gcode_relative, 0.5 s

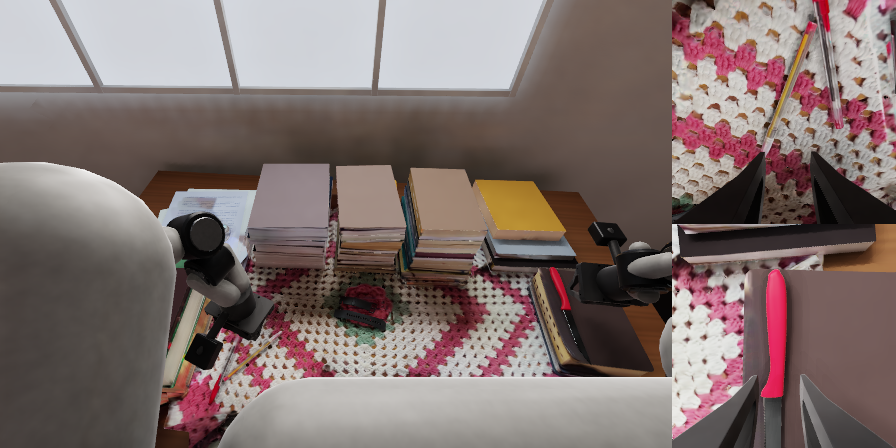R 416 -416 120, 44 -5 -90, -12 -99 0, 26. L 351 222 80, -2 -1 -100, 43 90 -2, 29. Base. Camera 61 61 672, 69 0 -72, 0 -100 0

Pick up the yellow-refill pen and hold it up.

T1 G91 G1 X-0.4 Y-0.2 Z0.2 A0.0 B0.0 C0.0 S28.1
T2 G91 G1 X-10.7 Y0.4 Z-7.6 A0.6 B-0.1 C-18.0 S24.9
